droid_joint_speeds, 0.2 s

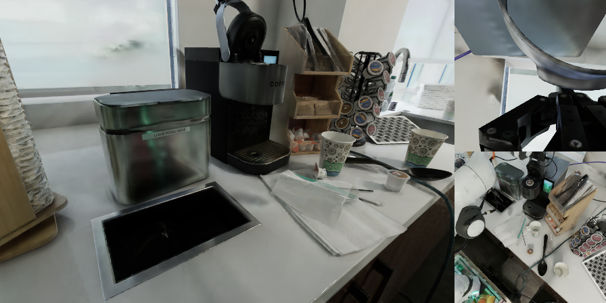R joints 12 39 -12 -51 11 136 -7, 899 82 427, 72 8 -68, -12 99 -1, 0. Camera 275 482 315, 74 -54 -41, -57 -82 4

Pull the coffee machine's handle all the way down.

[0.01, 0.01, -0.02, 0.03, 0.01, -0.02, 0.00, 1.00]
